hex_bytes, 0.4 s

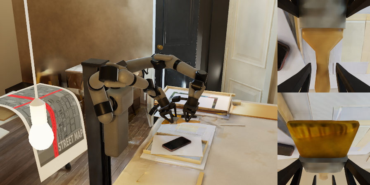R 192 740 1600, 50 84 -20, 38 0 92, 62. L 269 724 1569, -16 98 7, 38 0 92, 37. Base. Camera 834, 0 34 94, 100 0 0

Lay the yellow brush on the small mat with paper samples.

8018078007F98007FF6FF7E07F28408048097FEFFF800800800
